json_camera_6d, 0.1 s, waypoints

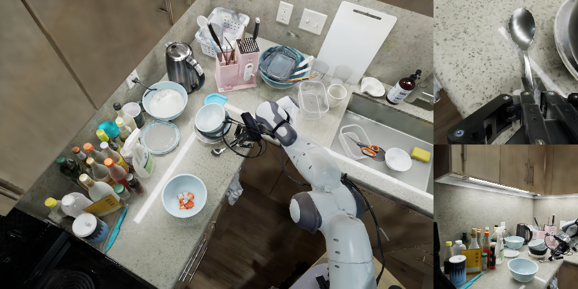R 81 -1 1314, -69 51 52, -41 -86 30, 10. Camera 1331, 0 -46 -89
{"arm": {"position": [0.081, -0.001, 1.314], "rotation": [-0.601, 0.009, -0.799, -0.409, -0.863, 0.297], "gripper": 0.010}}

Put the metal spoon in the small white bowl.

{"arm": {"position": [0.087, -0.009, 1.292], "rotation": [-0.597, 0.010, -0.802, -0.410, -0.863, 0.294], "gripper": 0.000}}
